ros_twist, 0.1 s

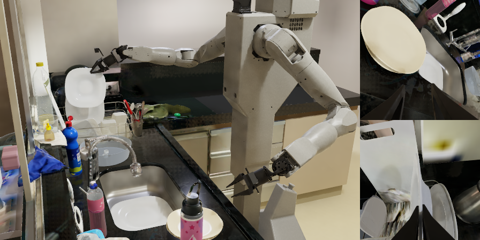R 769 -508 535, 88 -1 -47, -4 -100 -5, 5. L 373 546 274, 88 -19 -44, 22 -67 71, 37. Base. Camera 947 1696 1025, -29 -89 -34, -95 31 0

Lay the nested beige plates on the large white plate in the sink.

right_twist: {linear: {x: 0.026, y: -0.026, z: -0.157}, angular: {x: -0.22, y: 0.17, z: -0.03}}
right_gripper: {position: 0.000}
left_twist: {linear: {x: -0.034, y: 0.203, z: -0.111}, angular: {x: -0.90, y: 0.61, z: 0.53}}
left_gripper: {position: 0.037}
cmd_vel: {linear: {x: 0.000, y: 0.000}, angular: {z: 0.00}}
